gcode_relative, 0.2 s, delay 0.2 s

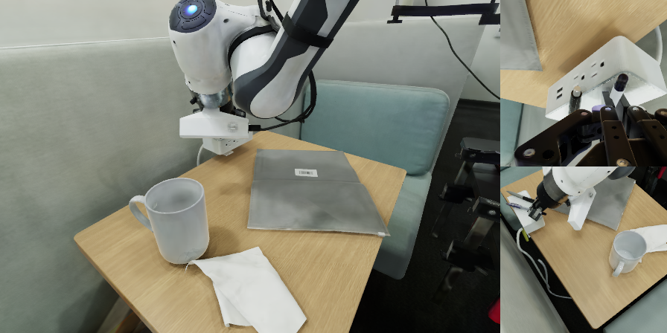R 726 7 96, 31 -55 -77, 87 49 0, 9. Camera 350 491 353, 44 -73 -52, -86 -51 0

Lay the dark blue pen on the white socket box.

G91 G1 X0.0 Y0.0 Z0.0 A0.0 B0.0 C0.0 S2.6
